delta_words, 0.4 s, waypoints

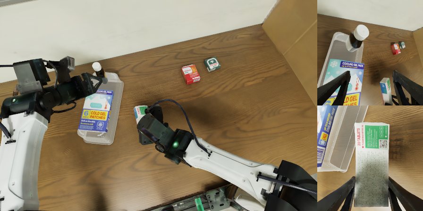R -49 654 159, -44 80 41, 90 37 23, 50. L -229 528 286, 40 66 63, 85 -53 3, 67. Camera 766, 0 93 36, 100 0 0

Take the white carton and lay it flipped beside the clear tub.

R left 13 up 76 away 30 tipnear 10 ccw 3 tipleft 32 close 1 L right 39 up 26 near 31 tipaway 3 ccw 2 tipright 30 open 1
